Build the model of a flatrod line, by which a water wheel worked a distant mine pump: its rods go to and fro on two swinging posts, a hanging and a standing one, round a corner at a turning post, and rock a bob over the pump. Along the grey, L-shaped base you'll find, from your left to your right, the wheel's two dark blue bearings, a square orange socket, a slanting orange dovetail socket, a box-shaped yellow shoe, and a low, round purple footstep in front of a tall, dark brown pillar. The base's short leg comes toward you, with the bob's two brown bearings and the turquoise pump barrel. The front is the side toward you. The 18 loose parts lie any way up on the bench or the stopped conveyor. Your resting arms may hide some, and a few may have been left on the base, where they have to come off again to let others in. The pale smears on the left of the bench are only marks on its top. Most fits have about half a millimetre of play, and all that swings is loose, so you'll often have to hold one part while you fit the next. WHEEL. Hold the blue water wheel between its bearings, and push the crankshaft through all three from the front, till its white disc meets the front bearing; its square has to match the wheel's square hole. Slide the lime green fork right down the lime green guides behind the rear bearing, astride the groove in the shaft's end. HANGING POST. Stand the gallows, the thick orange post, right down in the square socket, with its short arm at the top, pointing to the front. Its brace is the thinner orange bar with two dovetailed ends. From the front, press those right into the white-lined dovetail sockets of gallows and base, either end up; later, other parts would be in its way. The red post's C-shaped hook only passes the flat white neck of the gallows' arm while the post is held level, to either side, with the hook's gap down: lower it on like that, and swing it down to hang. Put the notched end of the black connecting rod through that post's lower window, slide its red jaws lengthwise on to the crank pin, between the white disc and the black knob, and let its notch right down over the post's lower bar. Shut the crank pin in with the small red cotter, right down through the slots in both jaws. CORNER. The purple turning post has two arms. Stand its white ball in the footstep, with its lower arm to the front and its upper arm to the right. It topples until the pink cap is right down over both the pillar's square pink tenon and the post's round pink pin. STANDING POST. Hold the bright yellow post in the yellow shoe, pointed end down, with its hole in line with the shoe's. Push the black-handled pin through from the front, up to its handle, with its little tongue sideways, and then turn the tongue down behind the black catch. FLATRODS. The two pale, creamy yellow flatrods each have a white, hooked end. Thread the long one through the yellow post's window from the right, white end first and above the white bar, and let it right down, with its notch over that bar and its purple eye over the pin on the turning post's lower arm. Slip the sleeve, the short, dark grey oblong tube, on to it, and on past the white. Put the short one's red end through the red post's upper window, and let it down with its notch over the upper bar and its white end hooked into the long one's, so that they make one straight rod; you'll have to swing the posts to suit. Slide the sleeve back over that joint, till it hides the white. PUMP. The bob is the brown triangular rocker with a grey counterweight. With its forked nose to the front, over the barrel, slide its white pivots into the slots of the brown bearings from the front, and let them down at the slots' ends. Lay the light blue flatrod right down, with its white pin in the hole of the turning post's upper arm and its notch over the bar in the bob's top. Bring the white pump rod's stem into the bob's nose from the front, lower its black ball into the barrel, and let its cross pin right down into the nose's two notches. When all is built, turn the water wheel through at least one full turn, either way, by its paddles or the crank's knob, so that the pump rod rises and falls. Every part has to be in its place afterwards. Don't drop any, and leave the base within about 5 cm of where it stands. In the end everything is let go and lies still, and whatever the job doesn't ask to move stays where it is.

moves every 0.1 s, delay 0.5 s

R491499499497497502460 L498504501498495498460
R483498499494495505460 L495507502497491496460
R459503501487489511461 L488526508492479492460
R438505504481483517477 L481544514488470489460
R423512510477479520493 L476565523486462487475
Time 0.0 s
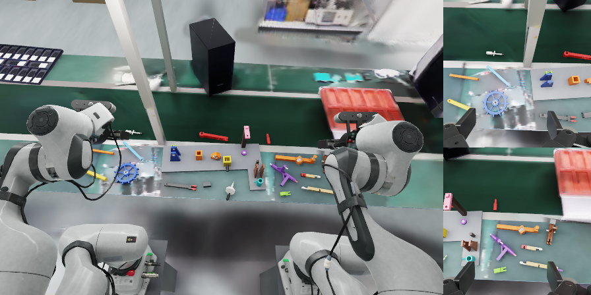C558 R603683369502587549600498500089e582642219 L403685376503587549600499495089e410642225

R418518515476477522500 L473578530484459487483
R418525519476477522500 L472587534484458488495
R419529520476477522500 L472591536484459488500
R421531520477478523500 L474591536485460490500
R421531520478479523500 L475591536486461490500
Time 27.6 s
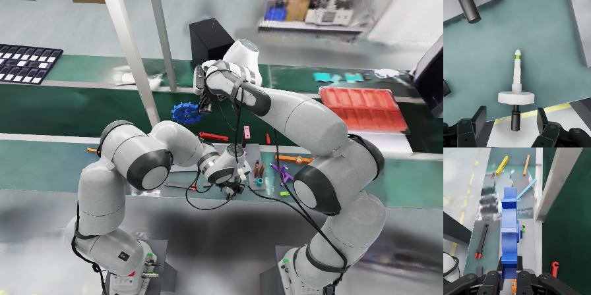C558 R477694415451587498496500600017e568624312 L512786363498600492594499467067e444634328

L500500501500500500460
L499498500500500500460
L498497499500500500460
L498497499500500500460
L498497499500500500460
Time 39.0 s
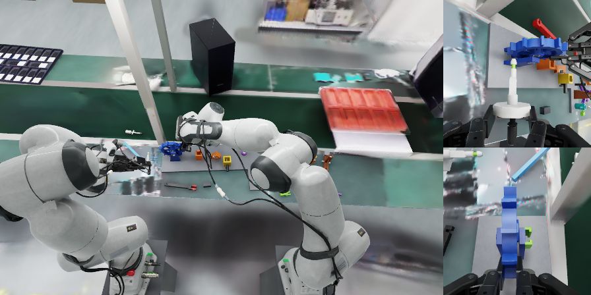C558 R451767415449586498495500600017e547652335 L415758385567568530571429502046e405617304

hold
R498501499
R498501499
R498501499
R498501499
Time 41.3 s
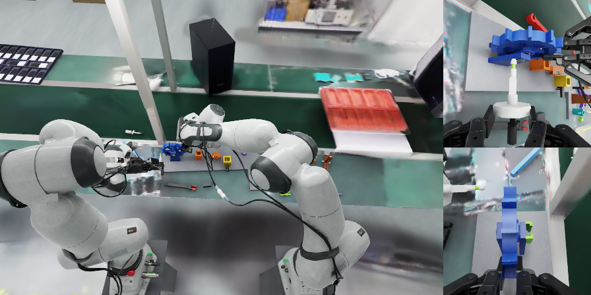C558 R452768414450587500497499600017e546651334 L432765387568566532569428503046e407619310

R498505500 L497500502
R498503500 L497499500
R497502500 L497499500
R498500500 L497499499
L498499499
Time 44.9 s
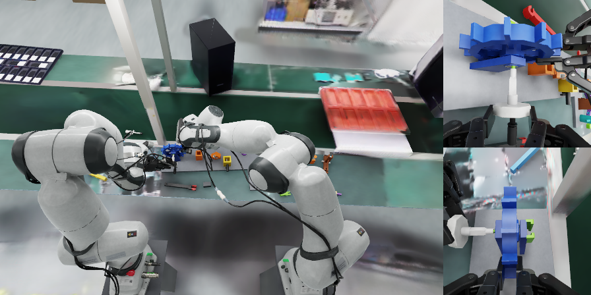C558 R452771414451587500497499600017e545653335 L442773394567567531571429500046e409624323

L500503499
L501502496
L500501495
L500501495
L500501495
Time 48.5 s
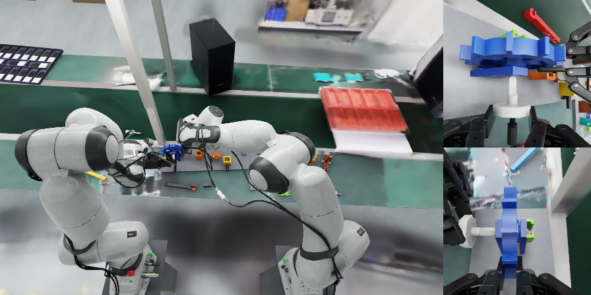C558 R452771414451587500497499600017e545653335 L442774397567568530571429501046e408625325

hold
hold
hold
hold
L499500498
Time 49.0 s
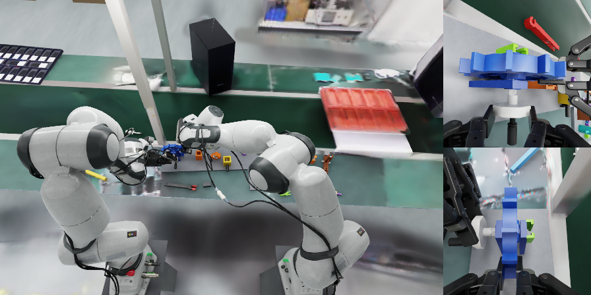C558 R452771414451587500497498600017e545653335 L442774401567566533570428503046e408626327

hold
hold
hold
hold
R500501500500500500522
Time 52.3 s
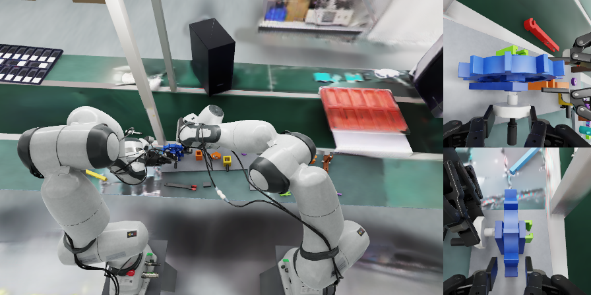C558 R452769415451587500497498600039e546652334 L442774402567566533570429502046e408626327

R506498497 L499498511
R505497498 L499498511
R505496499 L499498511
R504496500 L499498511
R503497500 L499498510
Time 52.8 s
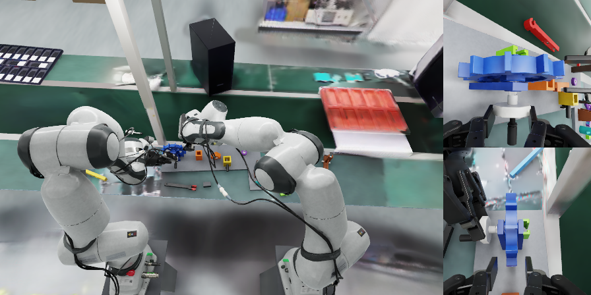C558 R455763415451587500497498600039e549647333 L442774402567566533570429502046e408626327

R502498500 L499498510
R500500500 L500499509
L500499508
L501500506
L501500505
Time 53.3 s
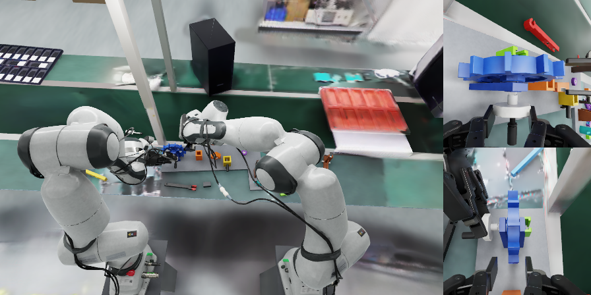C558 R456762415451587500497498600039e549647332 L442774402567567533570429502046e408626327

L501500505
L500500504
hold
hold
L501500496
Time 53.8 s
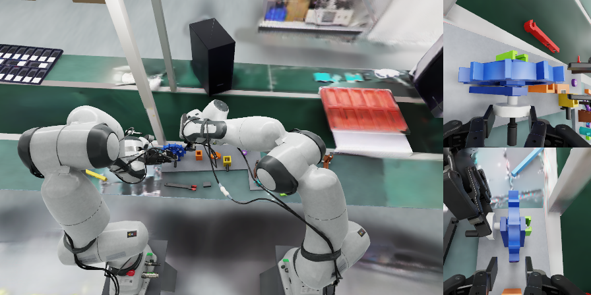C558 R457762414451587500497499600039e550646332 L442774403567567533570429502046e408626328

L501500495
L501500495
L501500495
L501500495
L501500497
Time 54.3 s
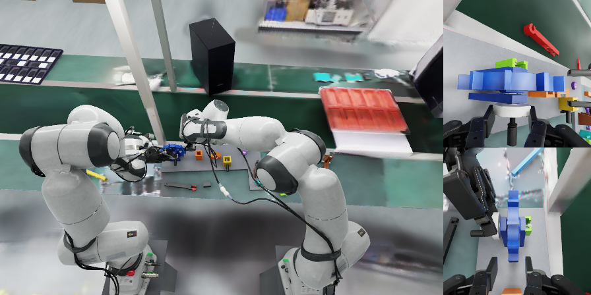C558 R457762414451587500497498600039e550646332 L442774406567567533570429502046e408627329

L500500499499501500490
L500500501
L500500503
L500500503
L500500503
L500500503
L500500503
L500500503
L500500503
L500500503
L500500503
L500500503
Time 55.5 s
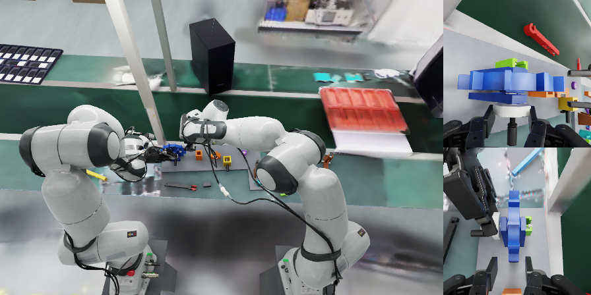C558 R457762414451587500497498600039e549646332 L442774406567567533570429502046e408627329

L500500503
L500500503
L500500503
L500500503
L500500503
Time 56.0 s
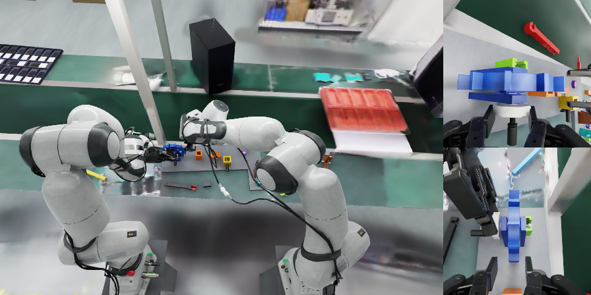C558 R457762414451587500497498600039e549646332 L442774406567567532570429502046e408627329

L500500503500500500514
L500500503500500500510
L500500502500500500510
L501501501500500500506
L503505491
L505508485
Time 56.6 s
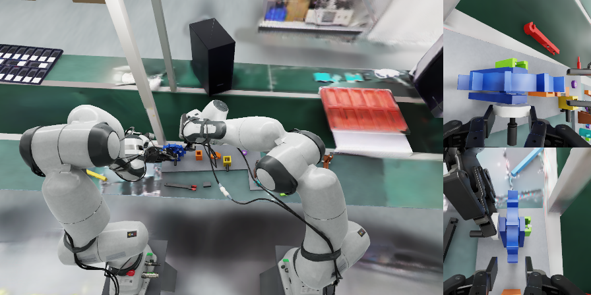C558 R457762415451587500497498600039e549647332 L442774406567567532570429502046e408627329

L504508486
L504505488
L502501492
L501498496
L501497499
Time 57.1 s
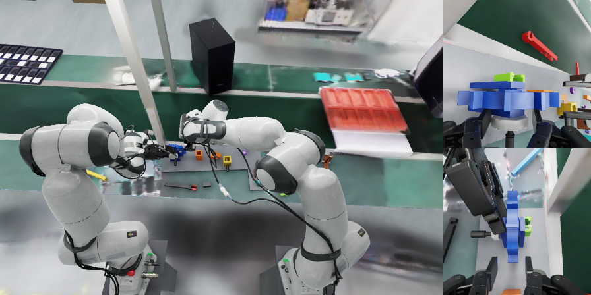C558 R456762415451587500497498600039e549647332 L441772410567566534570429501056e408627329

L500496500
L500496500
L499497500
L498497500
L498497500
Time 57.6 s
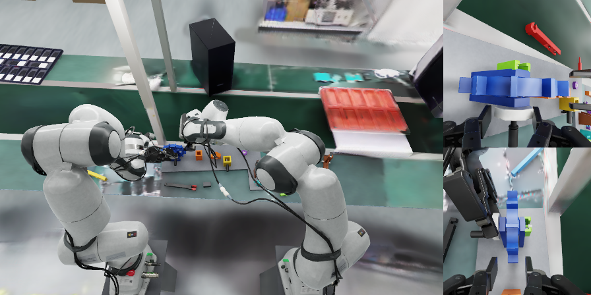C558 R456762415451587500497498600039e549647332 L442775406567567531570429503056e408628330

L498497500
L498497500
L498498499
hold
hold
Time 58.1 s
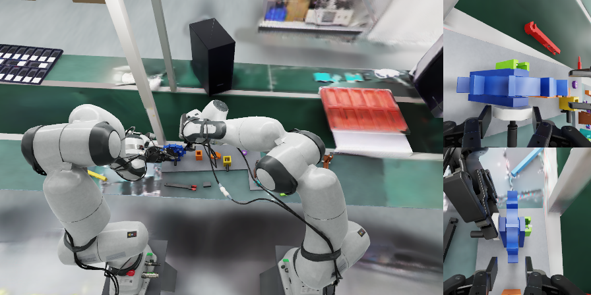C558 R456762415451587500497498600039e549647332 L442775406567567531570429502056e408628330

hold
hold
hold
hold
hold
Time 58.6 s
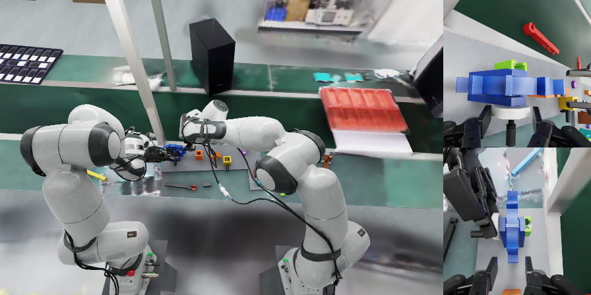C558 R456762415451587500497498600039e549647332 L442774406567567532570429502056e408627329

R510496497499502499500 L499498500
R519491495499505498500 L496496499
R544483489498510496500 L492492497
R568475480496515495500 L489488495
R588469471495518493500 L484481490500500500484
R599466463495520493500 L481474486499500499484
R604467459495521493500 L498464475499500499484
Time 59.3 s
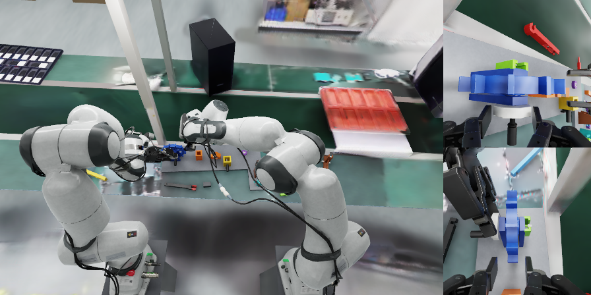C558 R457762415451587500498499600039e550646332 L441774406567567532570429502056e408627329

R605471456494522493500 L516457466
R604475455494522493500 L544457459
R602478456494522494500 L565459456
R600480456495522494500 L580466459
R598480457495523495500 L585474463
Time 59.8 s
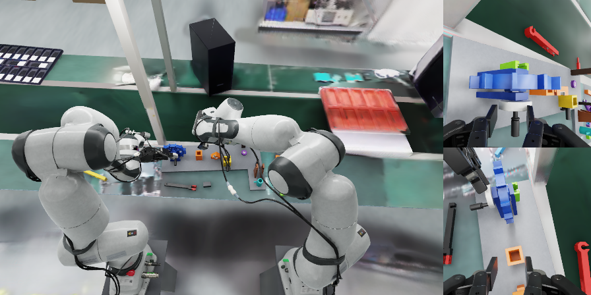C558 R479756414458591505519503598039e557635324 L437770404567567533571429501041e408624323

R597481457494523495500 L584482468
R596481457494523496500 L582487473498499501500
R595481456494523496500 L580492478496507503500
R593481455494523496500 L580495481494514505500
R592482455493523497500 L585496487494522508500
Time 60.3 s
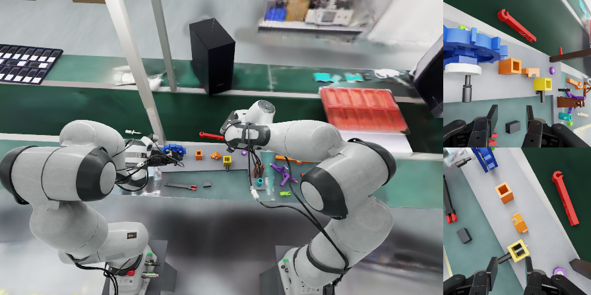C558 R516748405469595510547506588039e572621307 L455757391568566532570428499040e415617305

R590482456493524497500 L590501489494527511500
R590483457494524497500 L595509490495531514500
R589484458494524496500 L598516491496533516500
R588485458494525496500 L599521493499533517500
R558488467496517498500 L575520500500522511500
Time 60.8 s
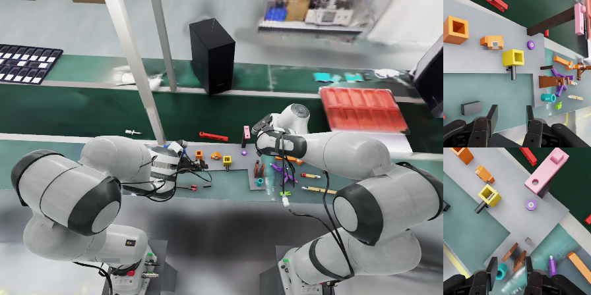C558 R553743396481597511573506568039e586616290 L486752379568570523573432493040e422616297

R557488468496517498500 L578522500502523511500
R562489468495520498500 L581525497506527513500
R576488465494524497500 L592526495510531515500
R580486465494525497500 L602529493513533513500
R577484467494525497500 L604535493515533512500
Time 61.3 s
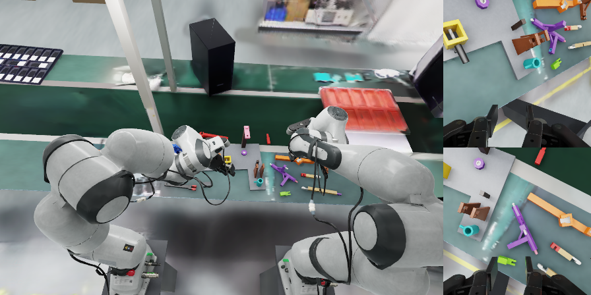C558 R589738385491599508591505541039e592615276 L516751371555584493576447461040e429619306

R556485475495519497500 L600544495518533509500
R538487481496514498500 L597550497520532507500
R517491488498508499500 L587555499519529503500
R505495492498504500500 L579557500518525501500
R500497493 L562550504514518499500
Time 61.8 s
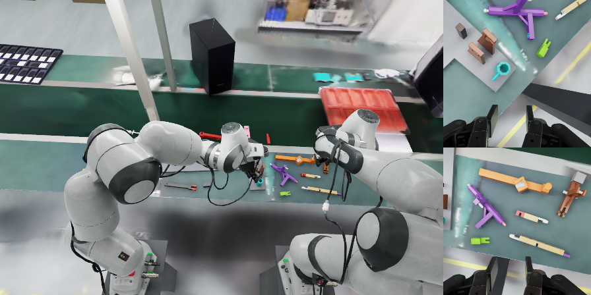C558 R617736376497600504599502512039e592615270 L544756367533593488560469427040e442629319

R498497493 L547542507511513498500
R498497493 L531529508507508499500
R498497493 L520518509505504499500
R499497494 L514511508504502500500
R499497496 L511508505503502500500
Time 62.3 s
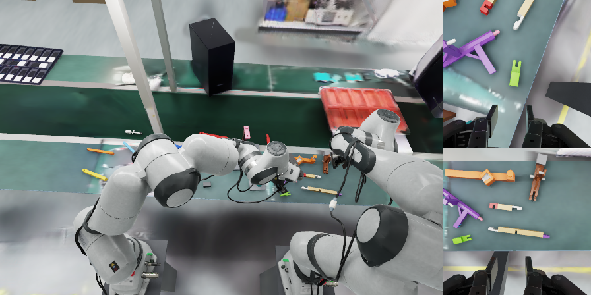C558 R631733373501600502600499496039e592615269 L573770362524597499527492404040e463645323

R499497497 L510509503503502500500
R499498498 L509511501
R499498499 L508511501
L507510501
L506506501
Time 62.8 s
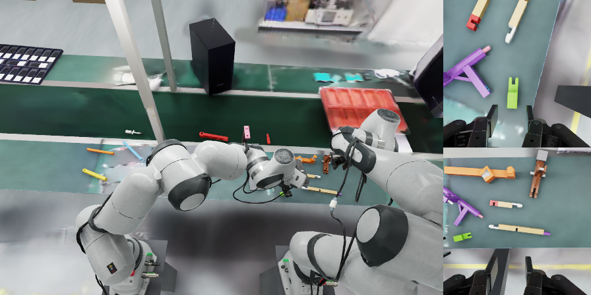C558 R630733371500600500600500496039e592615269 L581776363526597503519498402040e470653324

L503502502
R499502499 L501499502
R499502499 L499497501
R499502499 L498497500
R499502499 L498498499
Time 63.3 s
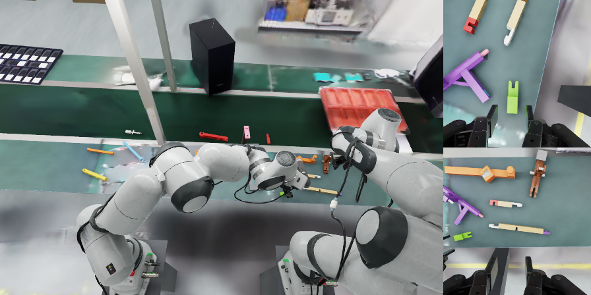C558 R630732371500600500600500496039e591616269 L583779364525597504517500401040e472655324

L497498499
L497498499
L497498499
L497498499
L497498499
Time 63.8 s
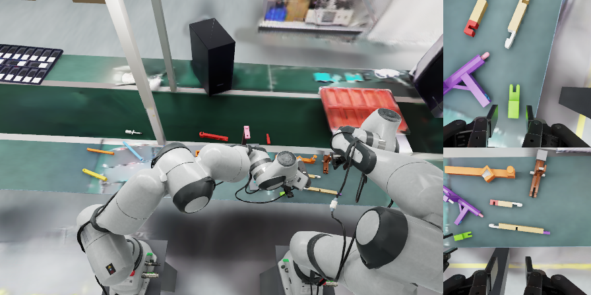C558 R630732371500600500600500496039e591616269 L584779364526596505517500401040e472656324

L499506499
L501513499
L504526500
L508538501
L511540501
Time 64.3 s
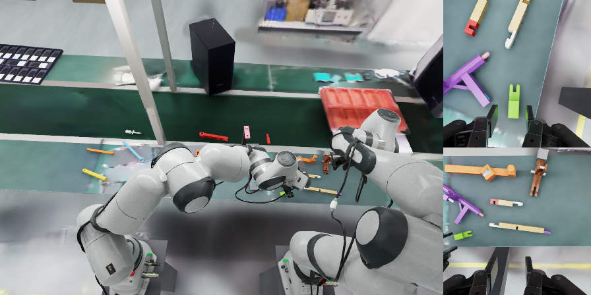C558 R630732371500600499600500496039e591616269 L584779364526596505518500402040e472657324

L514538503
L514526503
L513515504
L511508503
L509504503
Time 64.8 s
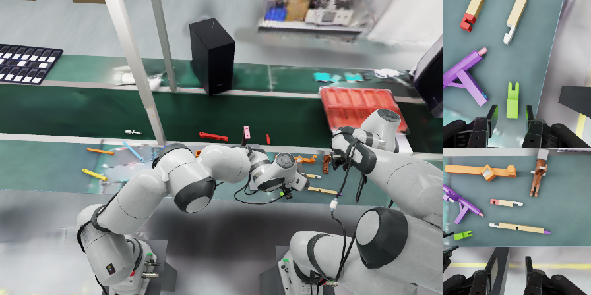C558 R630732371500600500600500496039e591616268 L583784364525597505518500402040e473658324

L507504503
L506505502
L505506501
L504506500
L502504500500500500460
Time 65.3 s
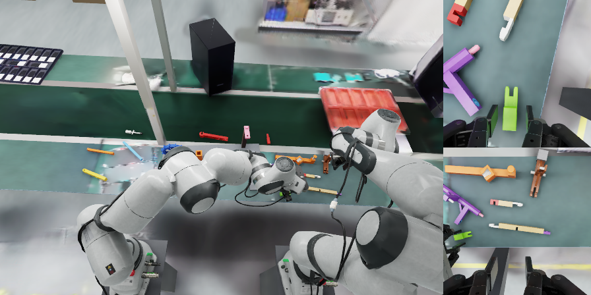C558 R630732371500600500600500496039e591616268 L585791364526597504518499402040e476664326

L500502501500500500460
L499499501500500500461
L499498501500500500476
L499498500500500500482
L499498499500500500482
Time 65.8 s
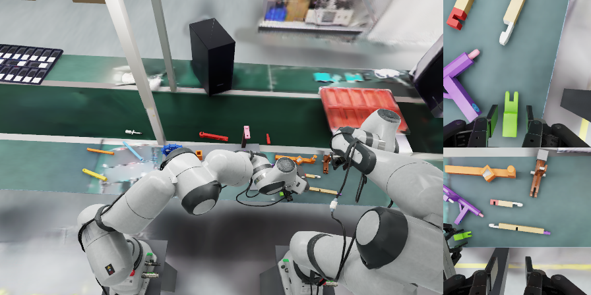C558 R630732371500600500600500496039e591616268 L586792364526596505518500402040e477666325

L498498499500500500482
L498498499
L498498499
L498498499
L498498499
L498498499
L498499499
L498499499
L498499499
L498499499
L498499499
L498499499
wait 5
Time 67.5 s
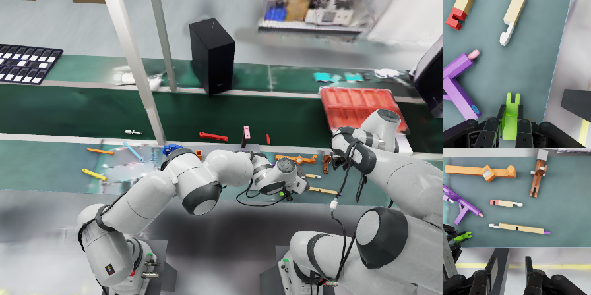C558 R630732371500600500600500496039e591616268 L587792365526596505518500402018e477667325

hold
L501491501
L501482501
L491471503497494500490
L479463504495488501490
L455454507490478501490
L436447509486471501490
R490497500499495498513 L420445510483466500490
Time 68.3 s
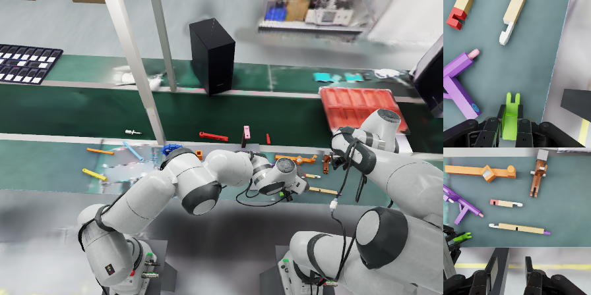C558 R630732371500600500600500496039e591616268 L586791365526596505518501402018e476665325

R481495500498491496513 L411445509481464499490
R457490500495480490512 L408447506481463498490
R438486498492471485500 L408450505481463498490
R425484495490464481500 L411453504481463496490
R423483493491461479500 L414454504481463495490
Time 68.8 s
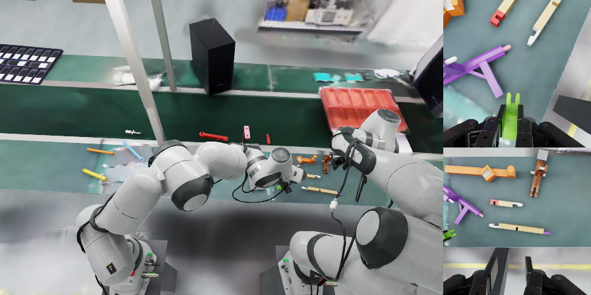C558 R630732371500600500600500497039e591616268 L577777370527596505540494409018e469653324

R428485492491461478500 L416455504481462494490
R433486492492461477500 L417455505481462493490
R437489494492460477500 L419454506481461491490
R439490496493459477500 L421453506481460489490
R441491497493459477500 L424453506481460487490
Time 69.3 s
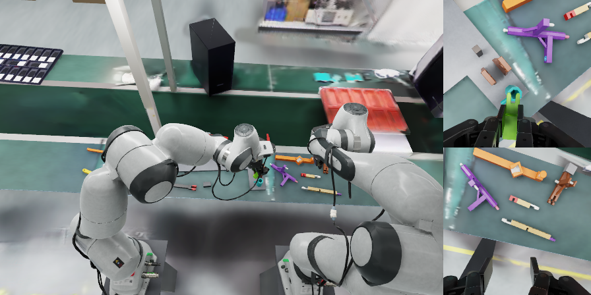C558 R611729372514599496595488529051e588616265 L544759378530595498578474443018e446631320

R441492499493458476500 L426454505482459485490
R441493501493458476500 L438457502483462484490
R440495503493458476500 L449461499484464484490
R439496505493459476500 L470468496488473486490
R438497507494459476500 L487475495491481488490
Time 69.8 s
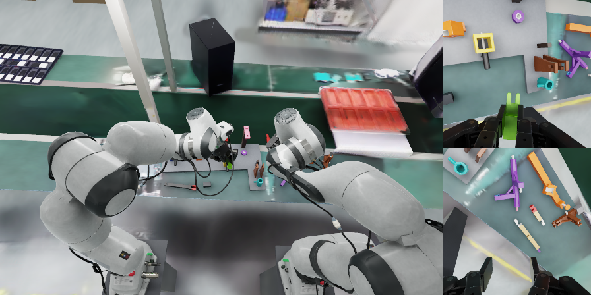C558 R582725370541591503561470573051e586617261 L510745383541591496591458497018e428619306

R437497508495459476500 L502481496495490491490
R436498508495459476500 L509485499497495493490
R436498507496459475500 L511486502499499495490
R436499506497460475500 L512487503500500495490
R436499506498460475500 L512486504500500495490
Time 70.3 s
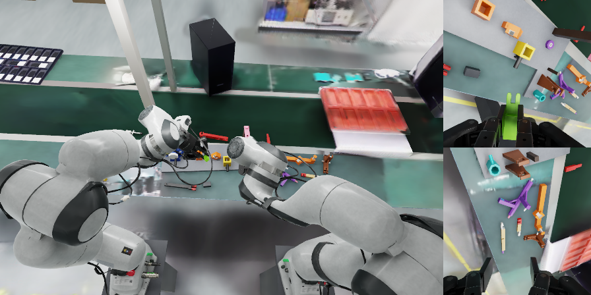C558 R560723367558577527503465594051e584617261 L484734385555583502573450547018e416615290

R436500505499460476500 L512486504500500495490
R437500505500459476500 L511487504500501496490
R436502504500459477500 L508490504501502497490
R438504503501458477500 L505494503
R440506501502458478500 L502498502
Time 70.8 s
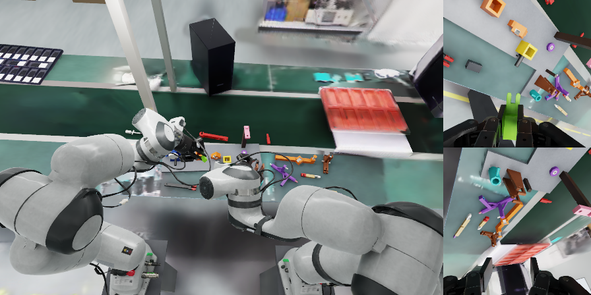C558 R539722368556560557445476580051e580616265 L483733383558582504568450553018e415615286

R444507499503458478500
R446507498504458478500 L499502500
R449506497505458478500 L499503500
R452506496506458478500 L500503500
R457504496507458479500 L500503500
